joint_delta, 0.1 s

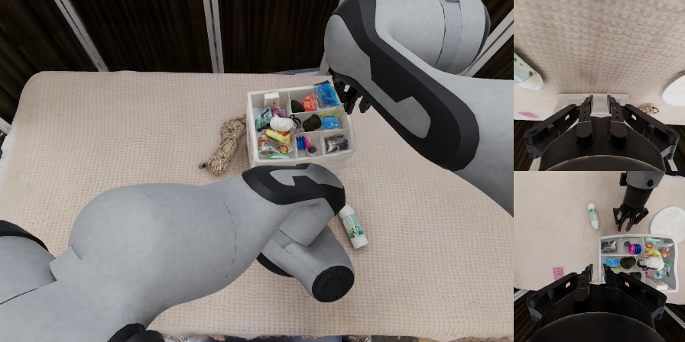R joints 3 17 6 -98 -2 110 134, 614 -166 272, -9 -1 -100, -18 98 1, 22. L joints -9 27 -31 -131 98 142 2, 461 -66 53, 59 11 -80, -18 98 0, 30. Camera 239 24 860, 35 0 -94, 6 -100 2

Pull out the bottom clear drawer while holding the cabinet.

R501497500497497500501501 L484522503519513477488500
